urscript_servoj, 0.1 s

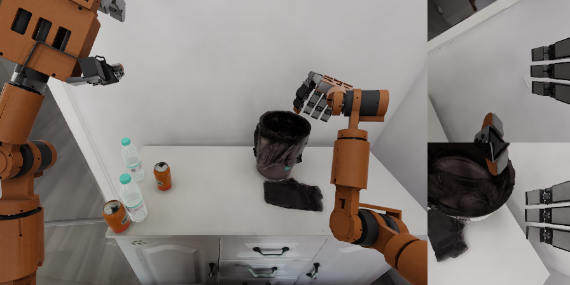R joints 150 -91 -74 -75 -37 56 25, 746 -470 289, 1 47 -88, -3 88 47, 67, tips -133 -45 138, -167 -121 132, -146 -153 130, -121 -177 118. L joints -119 -91 -84 115 -86 -21 -82, 608 163 570, 76 4 -65, 60 35 72, 90, tips -133 48 137, -182 150 125, -157 179 124, -129 202 113. Torso joints 513. Base. Head -8 38. Camera 81 -9 695, 78 -11 -62, -14 -99 1
servoj([2.6215, -1.5799, -1.2865, -1.3164, -0.6426, 0.9793, 0.4348]) # right
rq_move(105) # right
set_thumb([-0.133, -0.045, 0.138]) # right
set_index([-0.167, -0.121, 0.132]) # right
set_middle([-0.146, -0.153, 0.130]) # right
set_ring([-0.121, -0.177, 0.118]) # right
servoj([-2.0812, -1.5963, -1.4592, 2.0064, -1.5013, -0.3628, -1.4272]) # left
rq_move(66) # left
set_thumb([-0.133, 0.048, 0.137]) # left
set_index([-0.182, 0.150, 0.125]) # left
set_middle([-0.157, 0.179, 0.124]) # left
set_ring([-0.129, 0.202, 0.113]) # left
set_torso([0.513])
set_base([0.000, 0.000, 0.0000])
set_head([-0.1385, 0.6633])

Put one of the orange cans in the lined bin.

servoj([2.6084, -1.5779, -1.2886, -1.3163, -0.6425, 0.9505, 0.4591]) # right
rq_move(108) # right
set_middle([-0.146, -0.152, 0.130]) # right
rq_move(67) # left
set_index([-0.183, 0.151, 0.124]) # left
set_head([-0.1379, 0.6620])
